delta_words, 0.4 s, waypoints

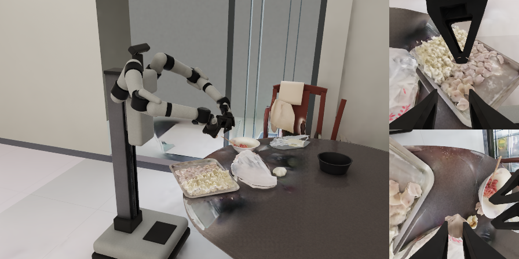R 103 640 1664, 17 80 58, 47 -58 67, 15. L 141 638 1725, -34 37 -86, -93 3 38, 34. Camera 820, 0 34 94, 100 0 0

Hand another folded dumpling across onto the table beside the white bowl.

R right 7 up 6 away 2 tipaway 1 cw 1 close 2 L left 5 up 2 near 1 tipnear 2 ccw 2 tipleft 1 open 1
